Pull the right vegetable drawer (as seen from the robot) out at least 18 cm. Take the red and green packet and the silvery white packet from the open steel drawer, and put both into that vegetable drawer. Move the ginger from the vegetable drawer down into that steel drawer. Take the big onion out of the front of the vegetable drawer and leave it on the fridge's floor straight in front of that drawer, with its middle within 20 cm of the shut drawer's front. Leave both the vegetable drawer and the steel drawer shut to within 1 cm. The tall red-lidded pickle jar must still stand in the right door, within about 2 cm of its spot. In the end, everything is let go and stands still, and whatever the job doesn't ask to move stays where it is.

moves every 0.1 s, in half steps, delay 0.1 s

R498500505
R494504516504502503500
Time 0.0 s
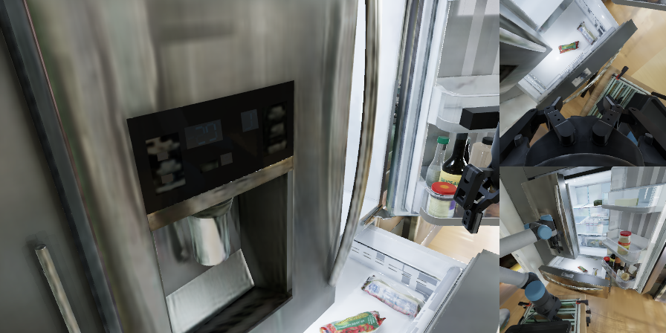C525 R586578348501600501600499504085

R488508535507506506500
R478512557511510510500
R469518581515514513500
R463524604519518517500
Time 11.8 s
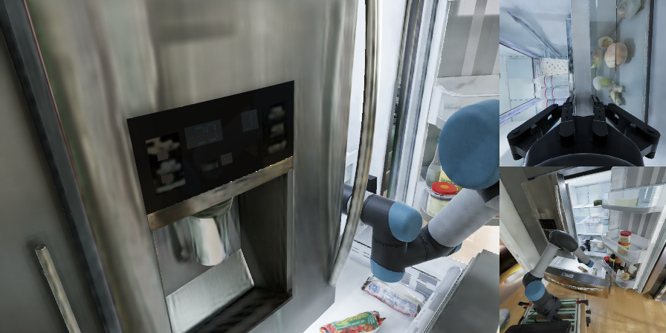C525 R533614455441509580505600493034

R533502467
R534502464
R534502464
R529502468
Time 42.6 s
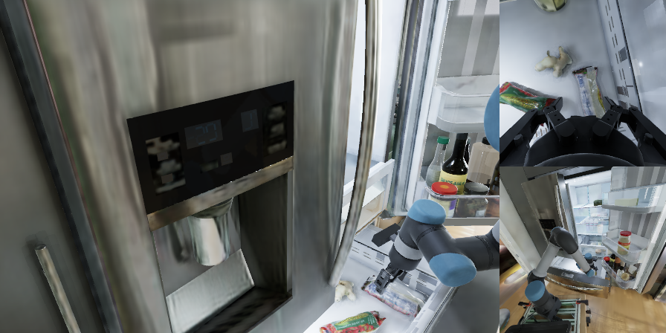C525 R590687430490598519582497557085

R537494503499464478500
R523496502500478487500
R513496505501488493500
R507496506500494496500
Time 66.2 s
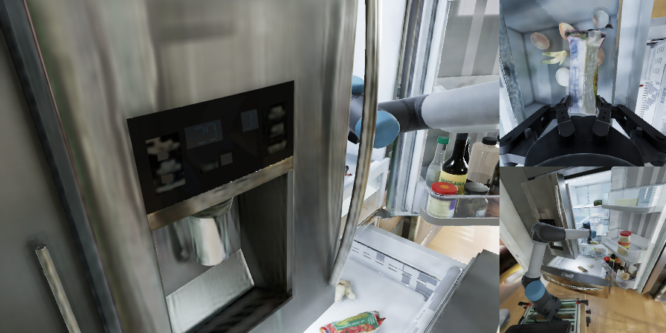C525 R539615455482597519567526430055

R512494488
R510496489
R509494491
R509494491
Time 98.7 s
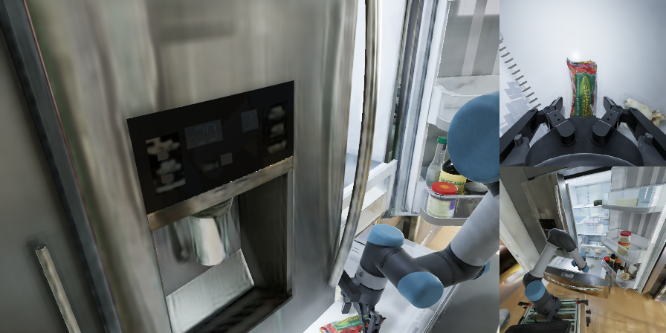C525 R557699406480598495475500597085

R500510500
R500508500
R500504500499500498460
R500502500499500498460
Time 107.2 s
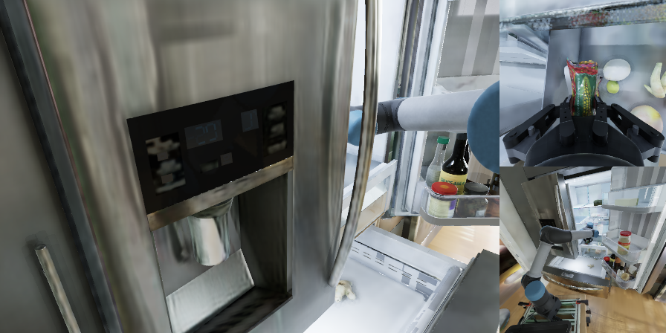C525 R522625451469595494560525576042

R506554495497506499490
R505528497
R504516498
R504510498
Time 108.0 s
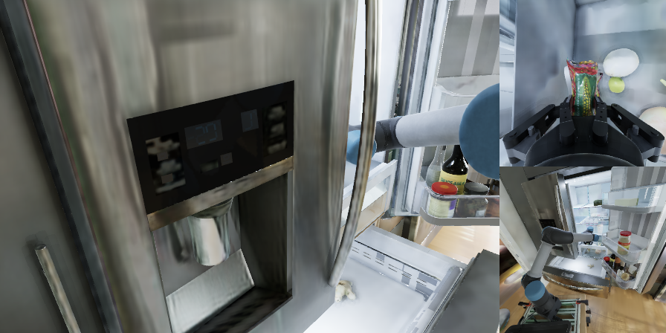C525 R523634450469595493562526574042

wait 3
R503502496
R503506492
R506510489
R507514486
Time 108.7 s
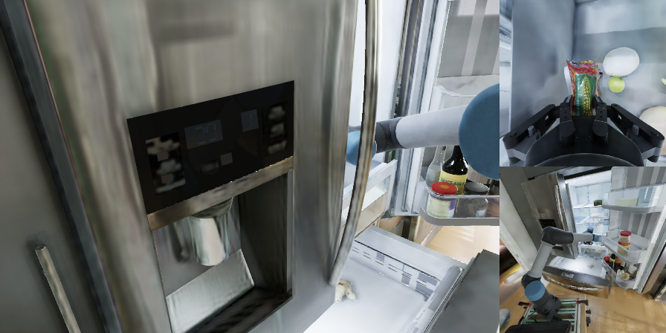C525 R523635450469595493563526574042

R508512485
R510512484
R507506488501500502518
R506500493501500502518
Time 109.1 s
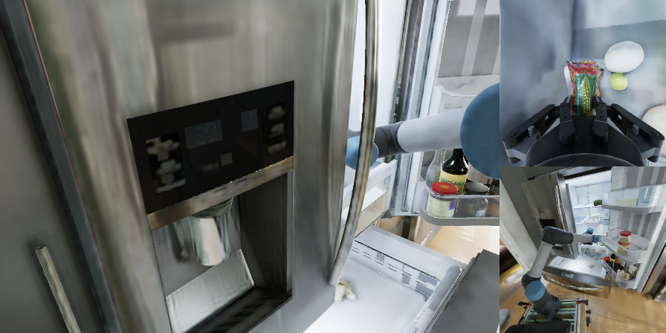C525 R524638448469595492563526573042

R503494496501500502518
R501492497503500501518
R504482498503498501512
R506472499
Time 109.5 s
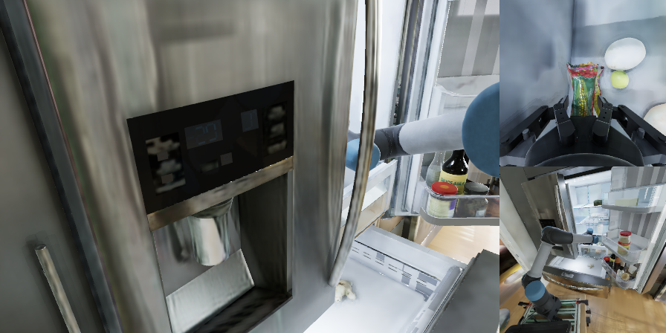C525 R525639448469595493563526573060

R510464502
R512460501
R512458503
R512456503
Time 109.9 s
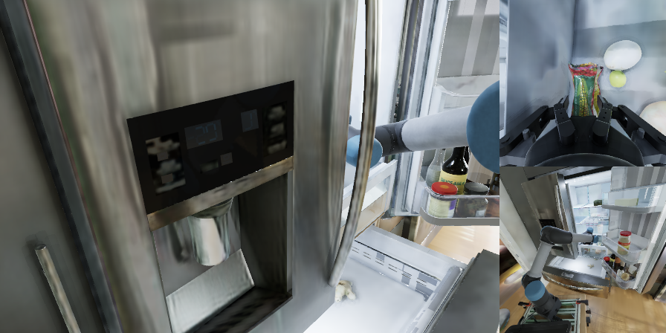C525 R526636448469595493562526574060

R511454506
R511454506
R511454506
R511452506
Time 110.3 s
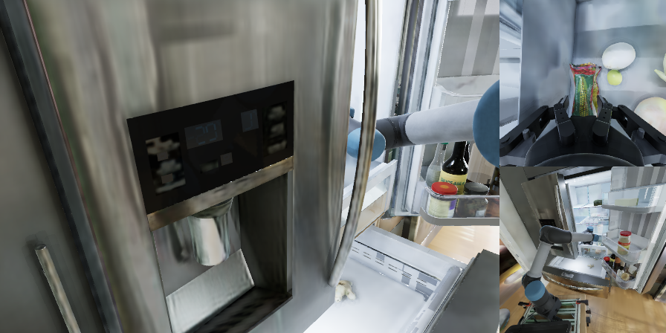C525 R527631448469595493562526574060

R509462505
R506470504
R504480503
R501486502
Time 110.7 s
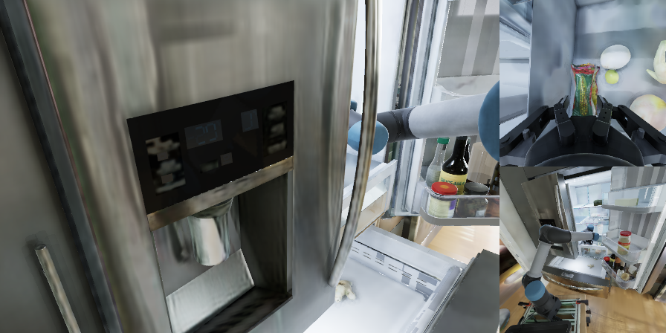C525 R529628448469595493562526574060

R500490500
R498494501
hold
hold
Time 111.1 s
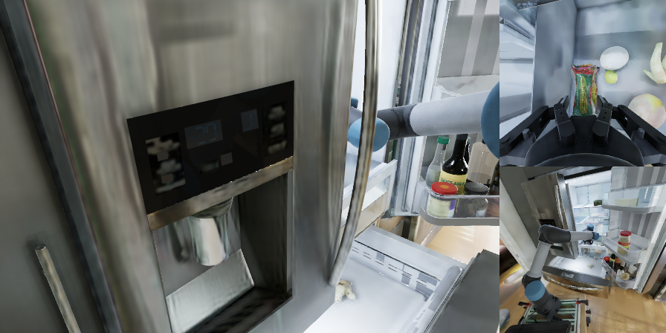C525 R529626448469595493562526574060

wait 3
R513508509499504494500
R547520535502510481500
R595536570504520463500
R645548602506528446500
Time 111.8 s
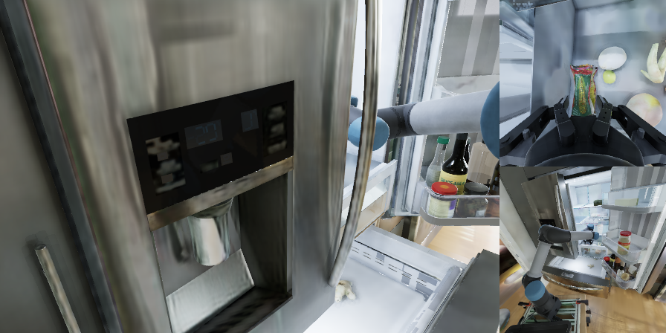C525 R530626450471596494564524573060

R679550621510534436500
R688544622509536434500
R660534601509530445500
R614524568506522462500
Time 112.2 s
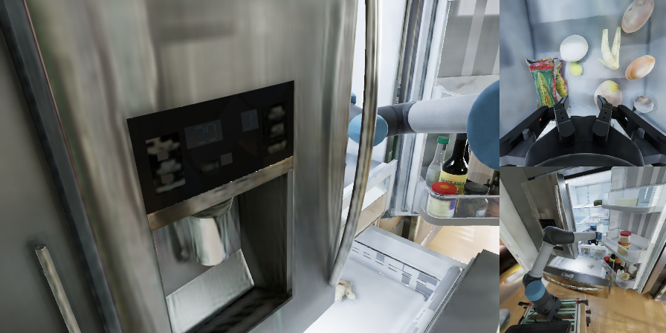C525 R549631463494600500576505565060

R572516539504514476500
R540512519500508487500
R520510510499504494500
R511510504
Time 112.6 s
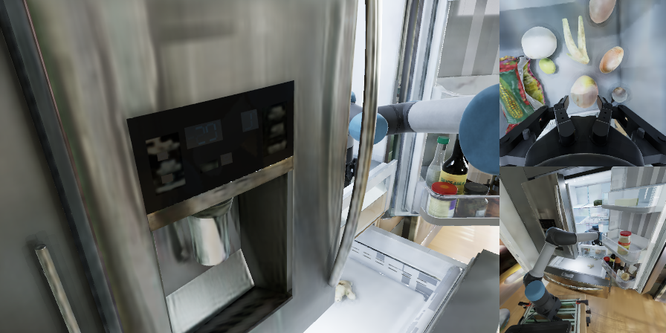C525 R559632469506600503580493560060

R507510501
R504510500
R502508499
R502504499
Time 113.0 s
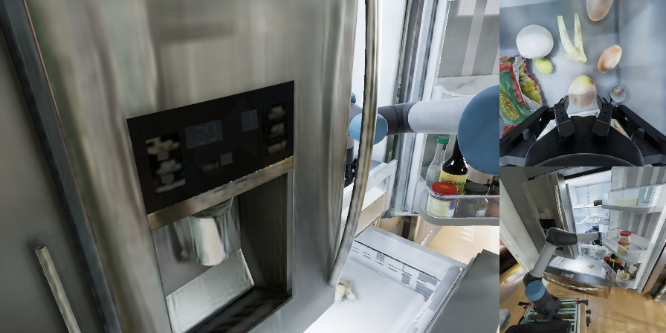C525 R560633470507600502580493559060

hold
hold
hold
hold
R500508500500500500525
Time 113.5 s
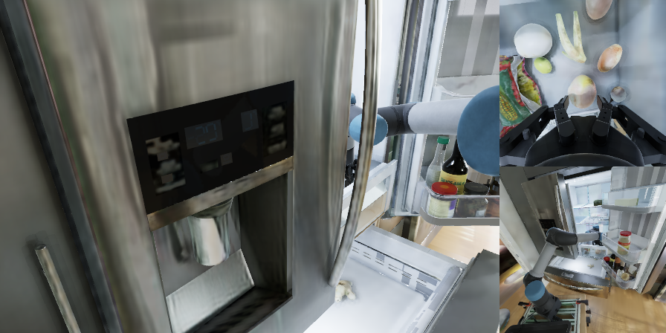C525 R561633470507600502580493559060

R500518500500502500525
R500528500500502500525
R500536500500504500525
R502532499500502500511
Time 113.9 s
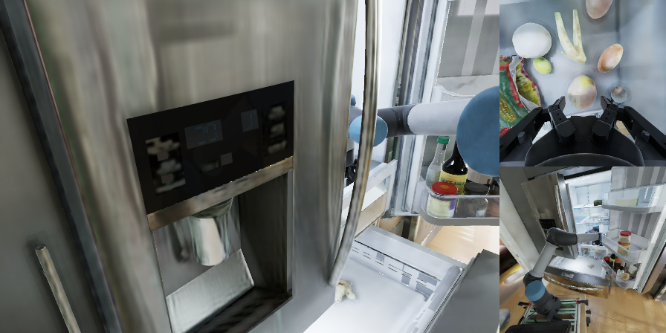C525 R561635470507600502581493559080

R502532499500504500500
R502530499
R502530499
R502528499
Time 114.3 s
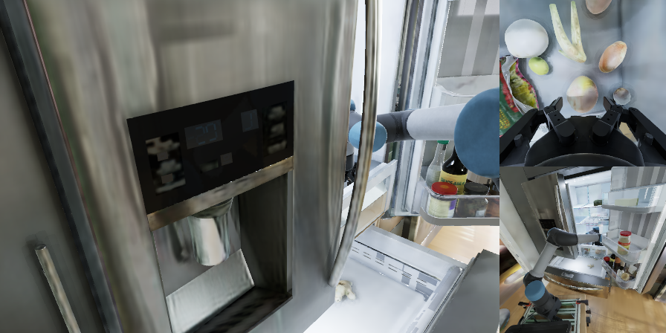C525 R561638470507600502581493558085

R502528499
R502526499500502500500
R502524499
R502518499
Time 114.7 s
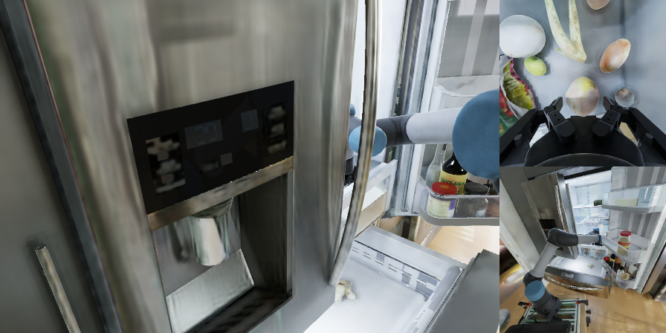C525 R561641470507600502582493557085

R502518499500502500500
R500516500
R500516500
R500516500500502500500
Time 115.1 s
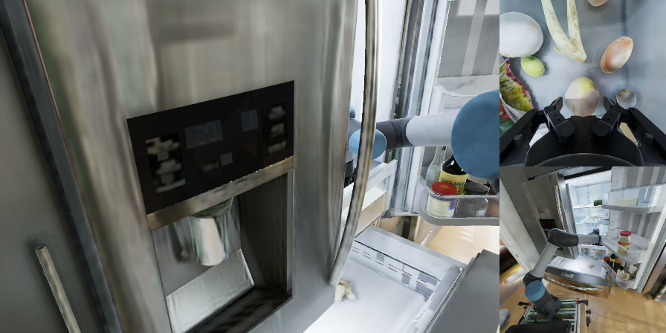C525 R561643470507600502582493557085

R502516499
R502516499
R502514499
R502512499
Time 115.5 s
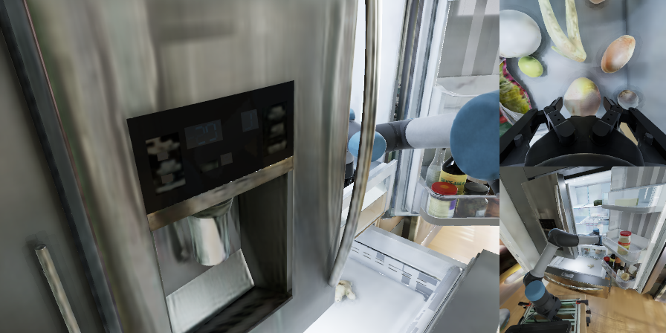C525 R561644470507600502582493556085

R500510500
R500510500
R500510500
R500510500
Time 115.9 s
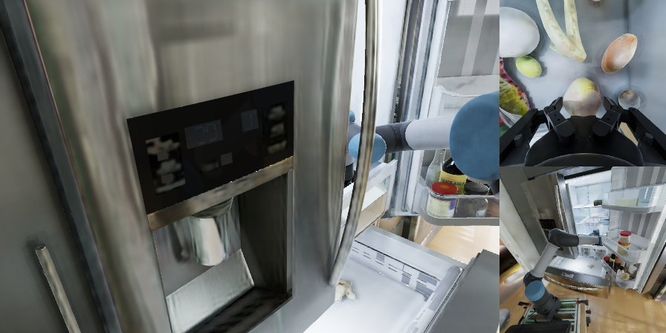C525 R561646470507600502583493556085

R500510500
R500508500
R502506499
R502504499500502500460
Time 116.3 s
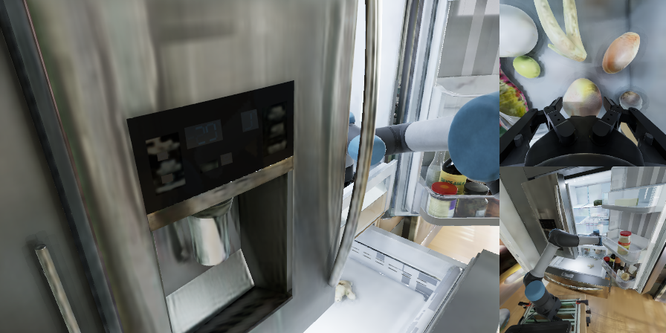C525 R561647470507600502583493556085

R502502499500502500460
R499500498500502500460
R499498498
R499498498500500500460
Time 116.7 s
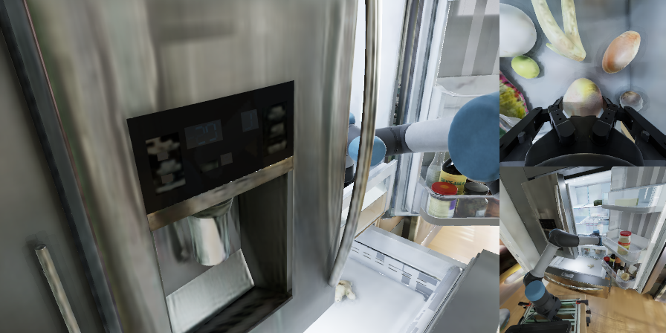C525 R561647470507600502583493555074

R499496498500500500460
R499496498500500500460
hold
hold
R499496498
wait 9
R495484503502502499490
R481448502504512500490
R463396497506526504490
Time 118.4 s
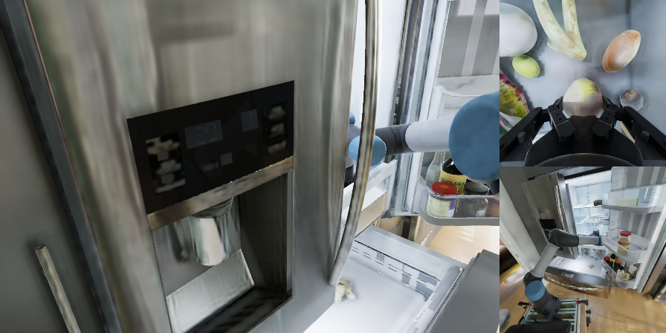C525 R561646470508600502583493555074

R446338492509540505490
R432290481512554507490
R424258470513560509490
R441306473511548508490
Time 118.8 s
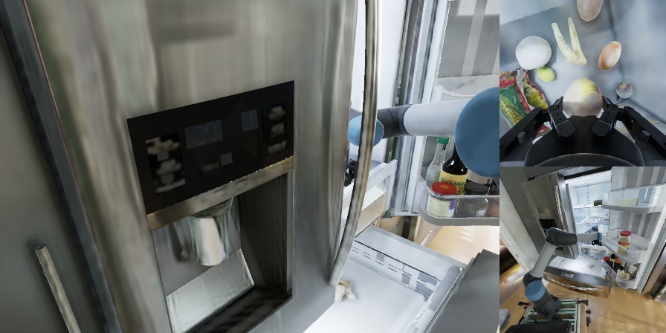C525 R556630469507600504590492542074

R444308465511548508490
R452328463508542507490
R461356465507536506490
R473396475504526505490
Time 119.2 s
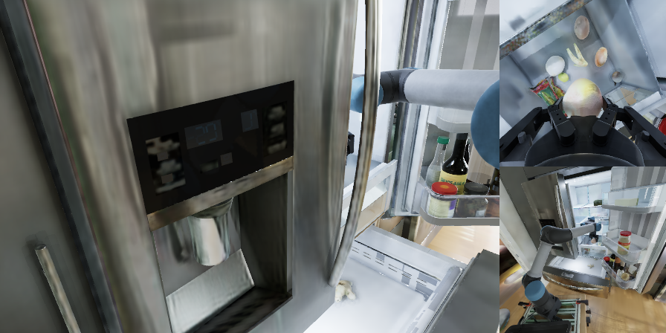C525 R549607465505600507597494522074

R483434484504516503490
R490464494503508501490
R495480498
R498490501
